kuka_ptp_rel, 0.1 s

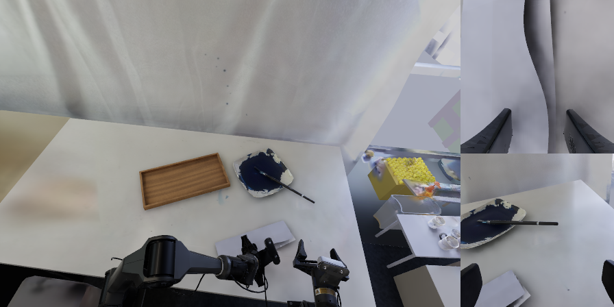R joints -12 -1 2 2 19 7, 179 -306 155, 96 -6 -28, -10 -98 -15, 100. L joints -82 119 -75 39 38 -43, 171 -119 25, 42 -18 -89, -84 -44 -31, 42. Camera -81 -26 922, 63 4 -78, 10 -99 3

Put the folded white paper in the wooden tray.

L: PTP_REL {A1 0.14, A2 -0.03, A3 0.06, A4 -0.09, A5 -0.13, A6 0.17}
L: GRIP(42.2)
